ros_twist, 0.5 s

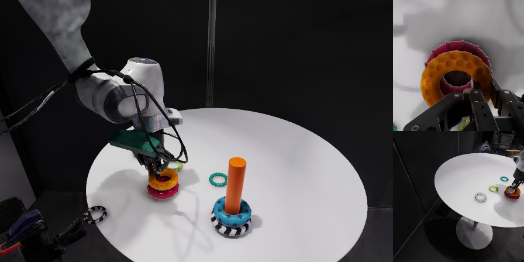R 513 46 46, 0 0 -100, -34 94 0, 17. Camera 178 -487 542, 61 63 -49, 72 -69 0

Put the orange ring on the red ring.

twist: {linear: {x: -0.001, y: 0.002, z: -0.001}, angular: {x: 0.00, y: 0.02, z: 0.00}}
gripper: {position: 0.006}
